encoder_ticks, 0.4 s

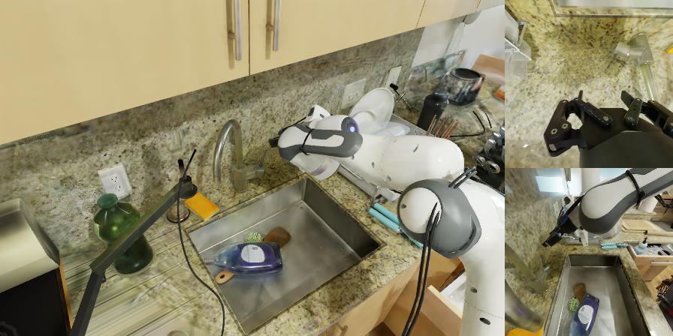R joints 11 45 35 -88 20 178 -50, 697 539 201, 46 68 -57, -82 57 1, 89. Camera -180 285 867, 69 28 -67, 38 -93 0
2174,2556,2444,1046,2270,4077,1484,89

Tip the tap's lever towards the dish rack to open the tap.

2167,2545,2450,1032,2275,4078,1475,89
